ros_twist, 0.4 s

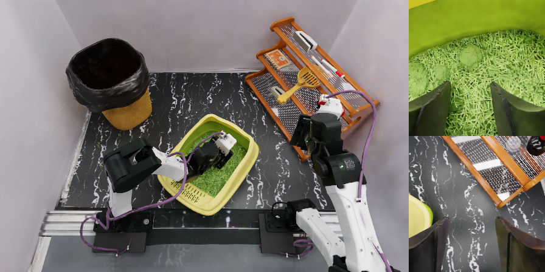R 221 -310 273, 83 -18 -53, -22 -98 0, 55. L 278 -60 43, 68 -60 -42, -70 -69 -16, 48. Camera -185 3 956, 50 1 -86, 1 -100 -1

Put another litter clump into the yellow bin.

right_twist: {linear: {x: 0.000, y: 0.000, z: 0.000}, angular: {x: 0.00, y: 0.00, z: 0.00}}
right_gripper: {position: 0.056}
left_twist: {linear: {x: 0.027, y: -0.031, z: -0.043}, angular: {x: -0.01, y: 0.00, z: 0.00}}
left_gripper: {position: 0.049}
